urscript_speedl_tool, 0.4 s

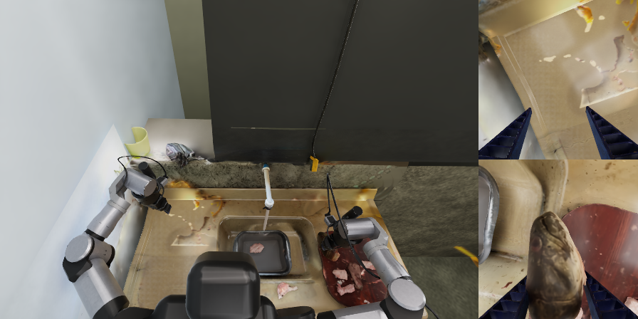R 430 1041 462, -6 97 25, 97 0 25, 61. L -341 954 591, 7 97 23, 95 1 -32, 76. Camera 1123, 1 72 69, 100 -2 0

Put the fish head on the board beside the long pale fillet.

speedl(in_tool([-0.019, 0.229, 0.022, -0.14, 0.01, 0.58]), a=5) # right
rq_move(130) # right
speedl(in_tool([0.000, 0.000, 0.000, 0.00, 0.00, 0.00]), a=5) # left
rq_move(68) # left
